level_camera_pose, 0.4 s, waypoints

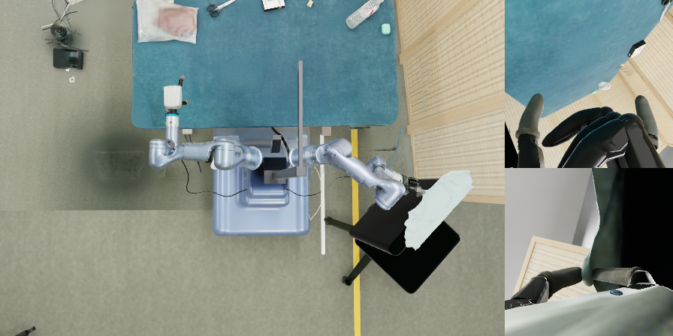R 866 1634 -38, 77 -48 -42, 41 88 -25, 8, tips 0 100 110, -14 113 139, -27 84 109, -35 83 78, -49 86 64. L -218 1734 442, 67 57 48, -18 -50 85, 98, tips 30 66 140, 39 151 145, 49 71 98, 49 79 70, 61 81 55. Camera 1939, 6 100 4, 100 -6 0
R716908241577452458541588475008t500500500i500500500m500500500r500500500l500500500 L445934360567557548482450585098t500500500i500500500m500500500r500500500l500500500

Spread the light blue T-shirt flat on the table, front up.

R719904242576450459542587473000
